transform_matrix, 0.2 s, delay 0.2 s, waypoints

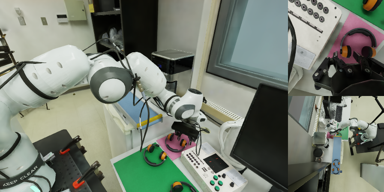R 689 -223 36, 0 1 -100, -23 97 1, 59. Camera 106 -503 697, 59 64 -50, 73 -68 -1
matrix: -0.974 -0.226 -0.005 0.689 -0.226 0.974 0.011 -0.223 0.002 0.012 -1.000 0.036; gripper: 0.059

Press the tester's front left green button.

matrix: -0.977 -0.215 -0.006 0.661 -0.215 0.977 0.006 -0.238 0.005 0.007 -1.000 0.116
